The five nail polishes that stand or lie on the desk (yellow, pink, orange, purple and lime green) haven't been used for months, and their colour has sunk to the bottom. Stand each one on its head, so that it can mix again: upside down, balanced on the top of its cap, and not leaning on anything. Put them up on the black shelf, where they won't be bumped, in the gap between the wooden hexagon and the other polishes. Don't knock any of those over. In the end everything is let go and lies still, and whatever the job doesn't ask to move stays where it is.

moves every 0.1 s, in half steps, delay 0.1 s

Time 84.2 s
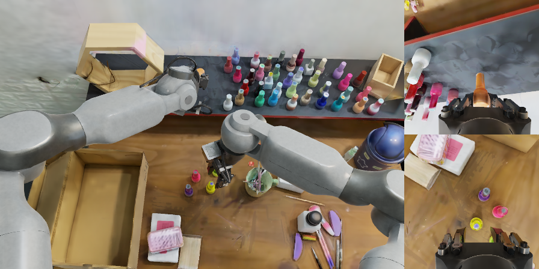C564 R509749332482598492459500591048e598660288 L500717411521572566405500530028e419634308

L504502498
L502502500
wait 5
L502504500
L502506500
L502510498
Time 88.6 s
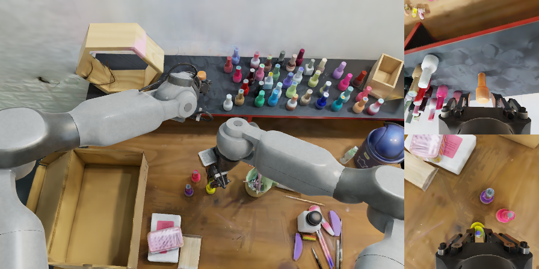C564 R507757330482598491459501591016e597659289 L500716405522572566405502530042e416630307

R511440519503508526490e560476463 L492466470487482477500
R513434521504510532490e568478453 L492464466485480475500
R521432527504512534490 L492462464485480475500
R517432527502510534490 L494460464485480475500
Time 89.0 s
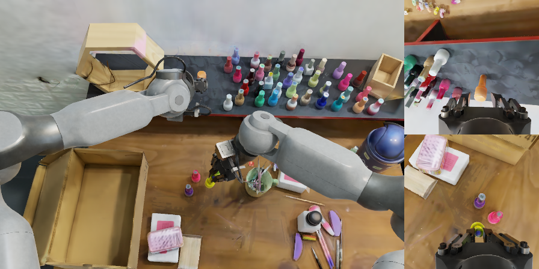C564 R508745333463593493463492593016e606656282 L498710399524575561403519516042e409629305

R515436527502510534490 L494460464483480473500
R511436529502512534490 L492460464483480473500
R509436528502512534490 L492460464485480475500
R507436528502510536490 L494460462485480475500
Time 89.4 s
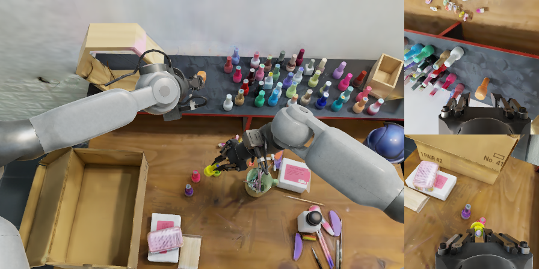C564 R509732338442581497472483594016e615655273 L496703392530577556407537498042e401629301

R506436530502510536490 L496460462483480473500
R508436532502512534490 L494460464483478473500
R504436534502512534490 L496462464483478475500
R502436534502512536490 L498466462483480475500
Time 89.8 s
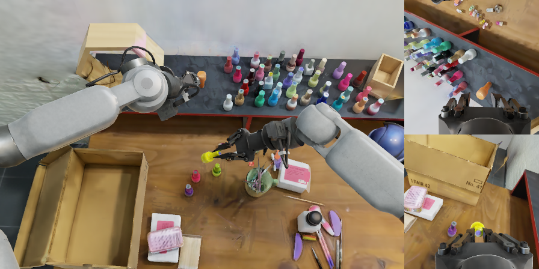C564 R508720342425566502481476595016e620656267 L495696386535577553416551482042e395629297

R500436532500510536490 L498466462483480473500
R502436532500510536490 L496466462483480473500
R500436534502512536490 L498464462483480475500e471496476
R498436534502512534490 L498464462483480475500e473494479
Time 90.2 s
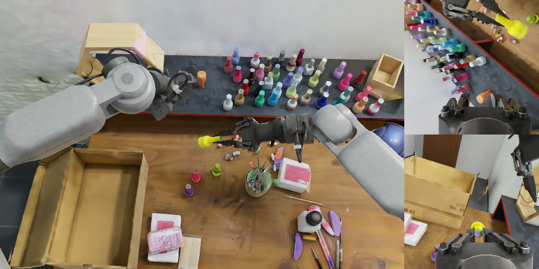C564 R508706348411545507493471596016e621658263 L495689379542576549431562463042e389630293

R496436530502510534490 L498462464485480475500
R496434532502510536490 L498460466485478473500
R494436532500510538490 L502462464483478473500
R494436534500510536490 L502464464483480475500
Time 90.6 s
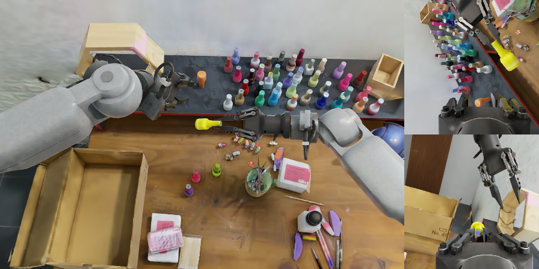C564 R507691354403519515509469595016e621661261 L494680371549573547452568444042e383631288

R492436534502510536490 L502464464483480475500
R492432534502510536490 L502464464483480473500
R493446528500508532490 L502472470487484477500
R495454522501506526490 L501478476489486483500e483488483
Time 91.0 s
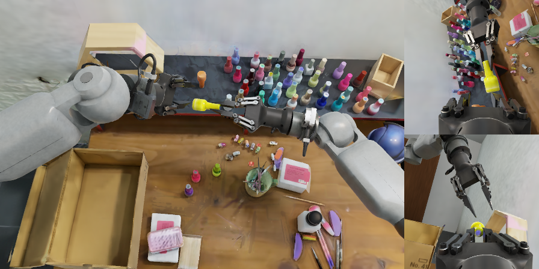C564 R506678360402494521521472593016e618666262 L494673364555569547474567431042e379633284

R497476514499504514490 L501490486492492492500e490482491
R500490508500502506490e492512500 L498496496
R502496506e496510498
R502498506
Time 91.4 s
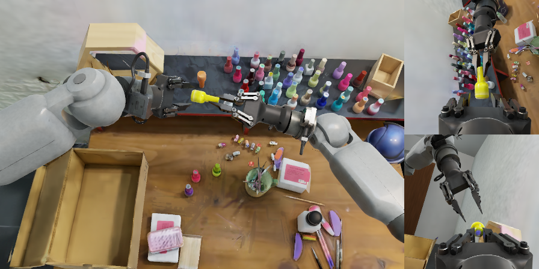C564 R505674362403486522525473593016e616669262 L495671362557568546481566427042e378631282

R500498504
R500496504
R500496504
R500496502
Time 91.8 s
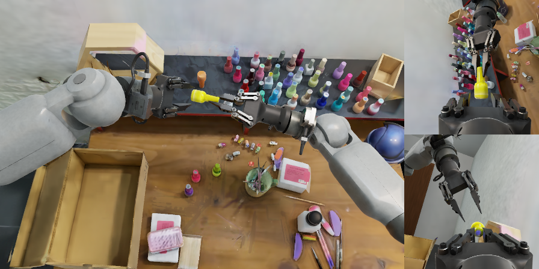C564 R505674362404486522525473593016e616669262 L495671362557568546481566427042e378631282

hold
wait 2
R498494498 L504504504
R494490494 L508508506
R492488492 L510512509500498498500
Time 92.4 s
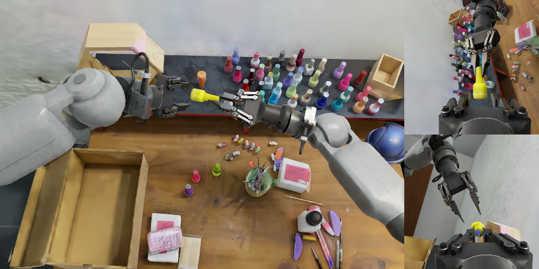C564 R505674362404486523526474593016e616669262 L495671362557568547481566427042e378631282

R493488490 L512514509
R492490492 L510514507e506488508
R494490492 L510512507e506484508
R496494494 L506508506500500500500
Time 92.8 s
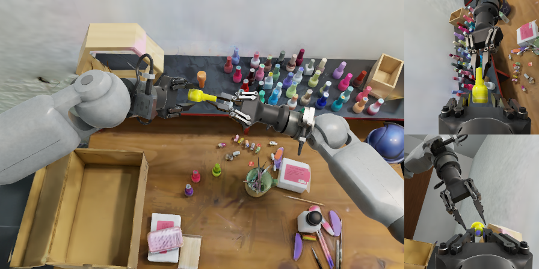C564 R503671361404485523526474593016e617669261 L497673363557567547483566427042e379631284

R496494496 L506506504
R498496498e498508494 L504504502498500500460
Re498508494 L504504500498500500460
L504504500500500500470
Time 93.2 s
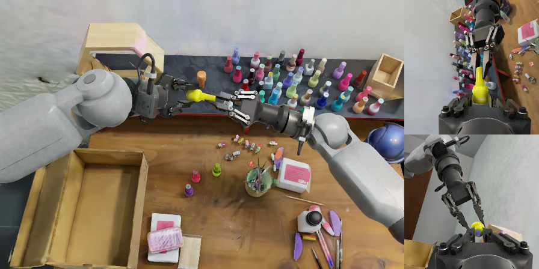C564 R503670361404486523526474593016e617669261 L497674364557567547483566427030e379630284

L502502500500500500472
L502502500500500500472
L502502500500500500472
R498500498500500500516
R498500498500500500516
R498498498500500500514
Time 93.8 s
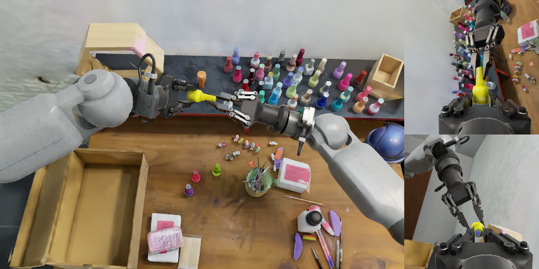C564 R503671360404486523526474593017e617669261 L497674364557567547483566427029e380630284

R502502502500500500505
R502504502
R502504502
hold
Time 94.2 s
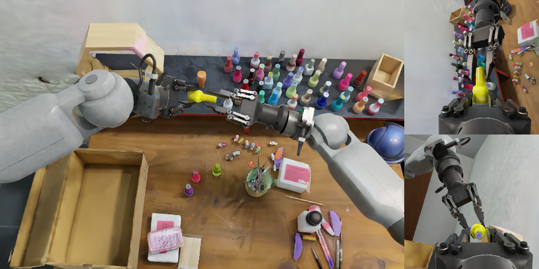C564 R502670360404485523526474593031e616669261 L498674364557567547483566427029e380630284

R508496500500500500518 L494494504
R516490501500500500518 L488490509
R528482503500500500513 L477480515
R534476506 L471474521e491476489
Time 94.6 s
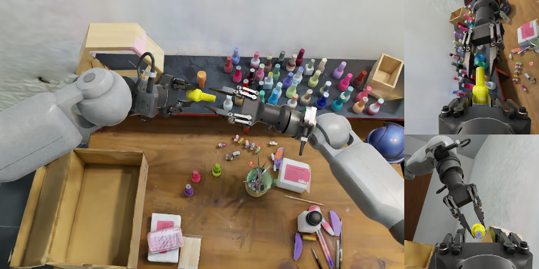C564 R503670360404485522526474593046e617669260 L497674364557567547483566427029e379630284

R524482507 L479480515e492478492
R512492505 L490492507
hold
hold
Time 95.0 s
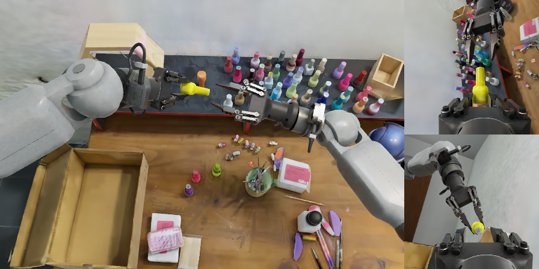C564 R507667360404485522526474593049e618667260 L493671367557567547483566427029e378627283

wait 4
R494510498498500496500e500498500
R476540491493494486500e498498508
R457580478487488473500e491498518
R444616467484484461500e485500525
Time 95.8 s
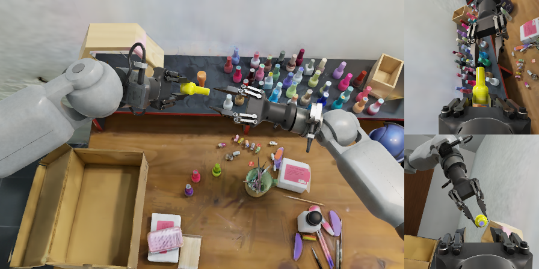C564 R505673359402494520521476595049e618667261 L493670367557567547483566427029e378627283

R442646459481482449500e480498533
R452662453479480441500e478496539
R470670452479482437500e474492545
R496668458481486433500e474490545
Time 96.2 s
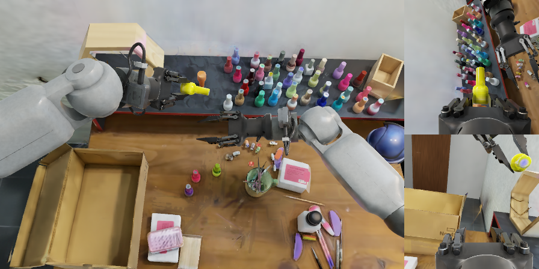C564 R497705351406534507502486599049e615666267 L493670367557567547483566427029e378627283

R522658465486490431500e474488545
R541636478490494431500e474484543
R555612489493498436500e474484541
R556584501497500444500e476484537
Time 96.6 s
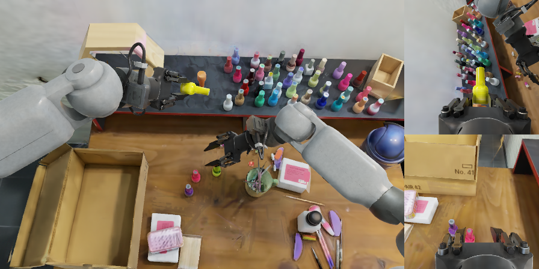C564 R505737346434575497494499600049e610664275 L493670367557567547483566427029e378627283

R554560507500502454500e478486531
R542538508502502466500e485488523
R524520505501500480500e491492514
R506506502500500494500e496498506
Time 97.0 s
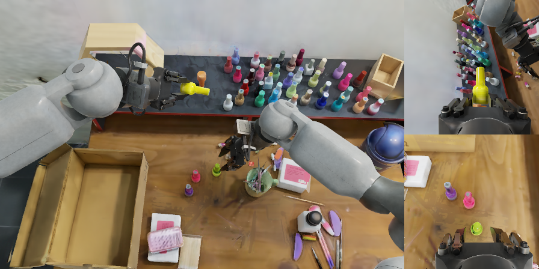C564 R515749347459591498496501600049e606661280 L493670367557567547483566427029e378627283

hold
hold
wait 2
L500506502e502500502
L495520512502500506490e506502506
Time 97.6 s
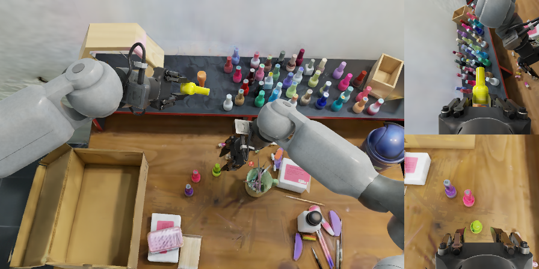C564 R516749347461592498496501600049e606661281 L493671367557567547483566427029e378627283

L491538524505500514490e513502515
L488558533509502522490e521502523
L484578539511504529490e529504528
L478588545514504535490e532506532
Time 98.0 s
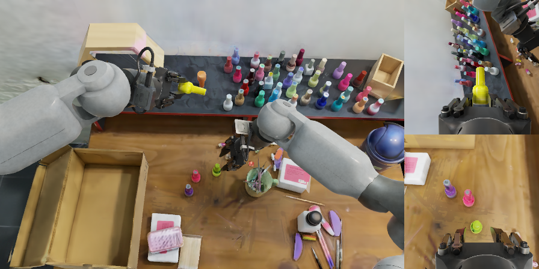C564 R516749347461592498496501600049e606661281 L490678373549571551475568431029e381627286

L473594549516506541490e538508536
L471598553518510545490e544508538
L469596556522512549490e548508539
L467590556523514551490e552510539
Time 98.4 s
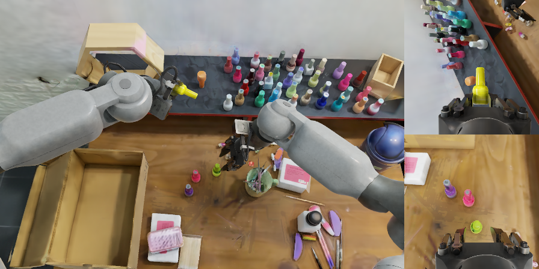C564 R516749347461592498496501600049e606661281 L484696384530575559451566443029e389628293

L471582555525516553490e554510537
L475570557527518553490e556510537
L483558553527522553490e558512535
L491546550527524553490e558512531
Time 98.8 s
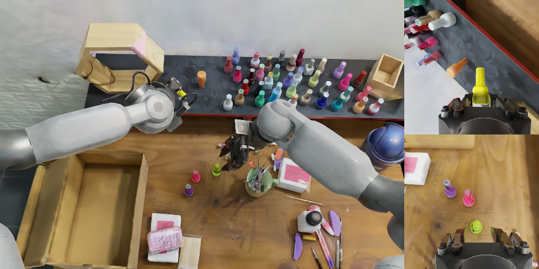C564 R516749347461592498496501600049e606661281 L479708395513570570426553460029e398630299

L500534546529524552490e559512529
L512524541528526547490e557512525
L518516535526526543490e551512521
L525510529524524539490e547510516
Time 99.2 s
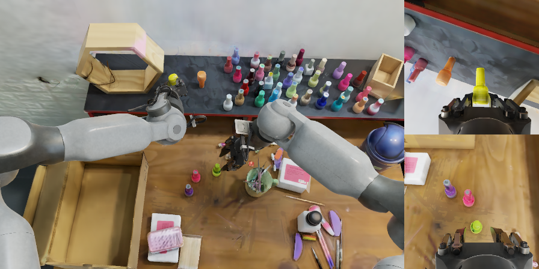C564 R516749347461592498496501600049e606661281 L479714405503556583405528484029e409631305

L527508521522522535490e543510514
L527504515517518527490e535508512
L522504509513514519490e526506507
L516502505507508510490e516504505
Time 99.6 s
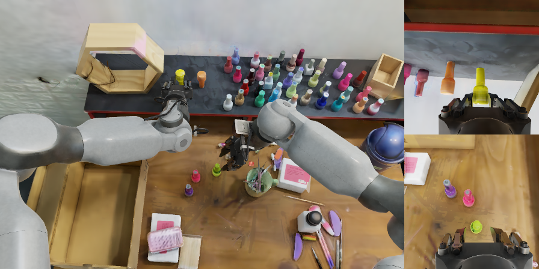C564 R516749347461592498496501600049e606661281 L484715411505542590400503504029e418633308

L508504500502504504490e508504502
L506502500
L506500498
L506500498
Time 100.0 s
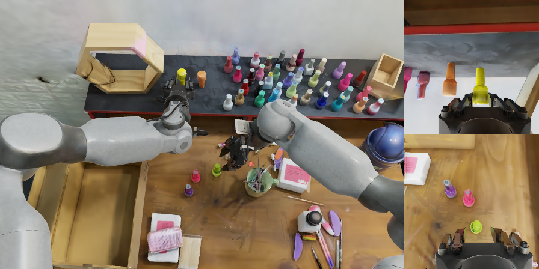C564 R516749347461592498496501600049e606661281 L485715411505541591400500506029e419633308

L506500498
L506500498
L504502498
L504502498
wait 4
R494510500502498500485 L502508498
R488520497502498500485 L502518498
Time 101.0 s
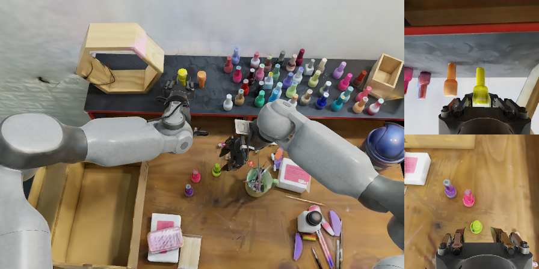C564 R516749347461592498496500600047e605661281 L486715411506541591400500506029e419634308

R486528493500500500489 L500520500
R484530491 L498516502
R486530493 L498510502
R486530493 L500508500
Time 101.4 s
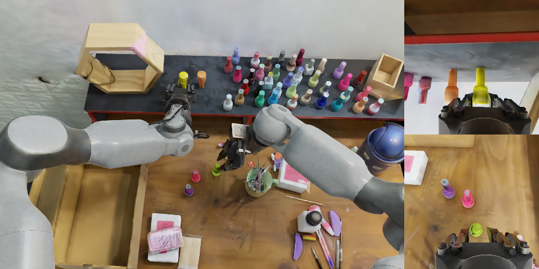C564 R513754347460592499497500600035e604663281 L486719411506541591400500507029e420636308

R488524495 L498504500500498502514
R490520495500498498500e489498509 L496504500500498502514
R494510498e493494510 L496504500500500500512
R496502498 L494502502
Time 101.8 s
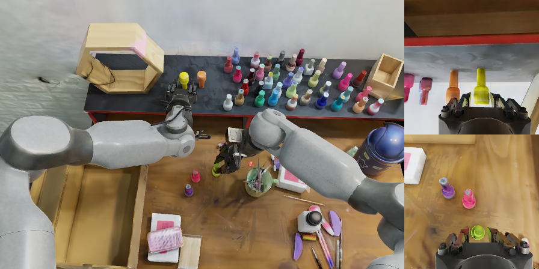C564 R512759346461592499497500600035e602665282 L487719411506541591400500507040e421636309

R498498502500498500465 L494496496
R498498502500498500465 L495492488
R498498500500500500476 L497486482
R498498500500500500485 L499482480
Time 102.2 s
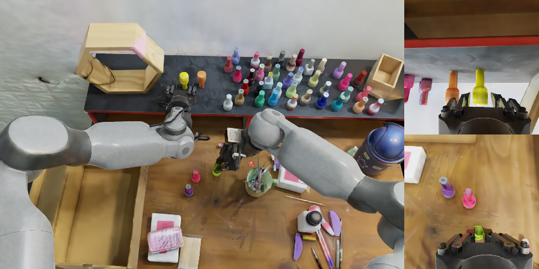C564 R512759346461592498496500600016e602664282 L486719409506541591400500506042e420635308

R498498500500498500485 L497480478
R498498500500500500485 L499480476e478496495
R500488500 L499482478498500496505e470498490
R500478500 L499486478497502490505
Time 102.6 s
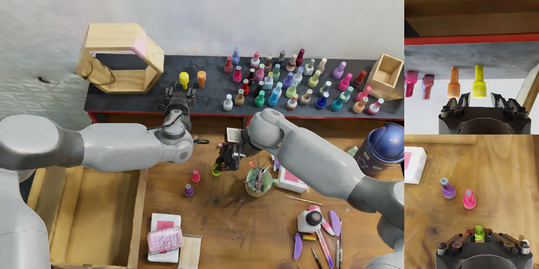C564 R511759346461592498496500600016e602664282 L486715405505540591400499506042e417633308

R502450504505500514490 L500478464493504478500
R504428506509502528490e552478461 L498464454490506467500
R513422511510506535490e561480449 L501452448488506463500
R513424511510506533490 L503452446490508463500
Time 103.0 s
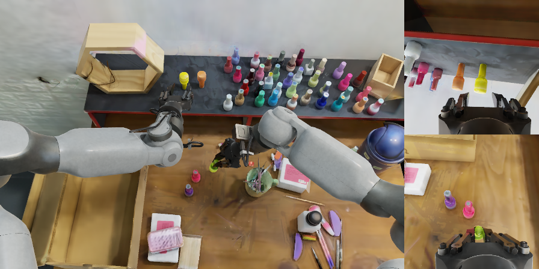C564 R510749346452588501496497600016e607662279 L485712399513544589401513508046e407632304

R507424512510506535490 L505452446490508463500
R503426510508504534490 L503456448488506463500
R503428510508504534490 L504452452490506463500e429510444
R499424512510506535490 L504452452490508465500e433512442
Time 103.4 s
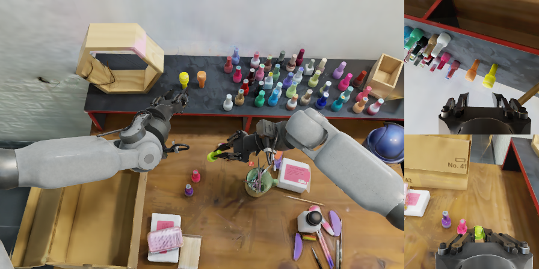C564 R510731349429570509501489599016e616660268 L485702388531545584410542511046e390631293

R497426510510506535490 L502458452488508463500
R495426510510504537490 L502456454490508463500
R495428512508504536490 L502456458490506465500
R495430514508506534490 L502456458488506465500
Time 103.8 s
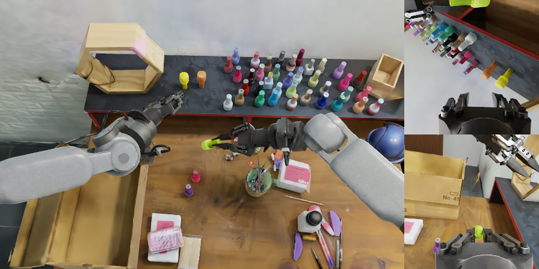C564 R507715351414548515507482598016e620661262 L486693379546541578424564511046e378633282

R495430514508506534490 L504454460490508463500
R491428512508504534490 L500456462490506463500e466490452
R491430514510504535490 L500458464488506465500e472486459
R489428515510504535490 L502454466490508465500
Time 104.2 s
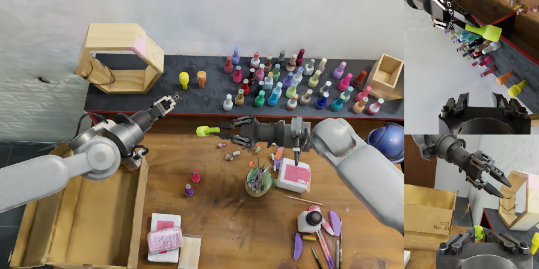C564 R505699353405524520515478596016e621663259 L486685371560534573444582507046e370633272

R487430513508504536490 L500454470490506465500
R485428513508504536490 L500456470490506465500
R485430513508504536490 L504456470490506465500
R485426513508504536490 L501458472488506465500e485490471
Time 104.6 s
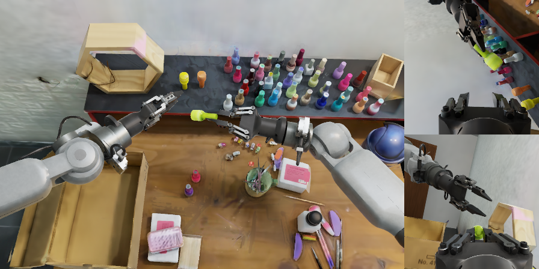C564 R503683356403497523523476594016e619668258 L487675365570523567466594503046e366633264

R483426515508504536490 L501456472490506463500e489488477
R483426513510504537490 L499456476490506465500
R485440511508504530490 L501466480491506472500
R488452509505502524490e462548502 L501470486493504476500
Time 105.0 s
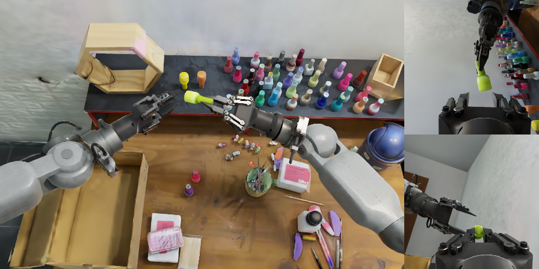C564 R500669358407474524530476592016e614674260 L487668360577511563488599496046e363632260

R492474506503502514490e472536497 L498486494495502488500
R496492502502502506490 L498494500
L498496500
L498496502
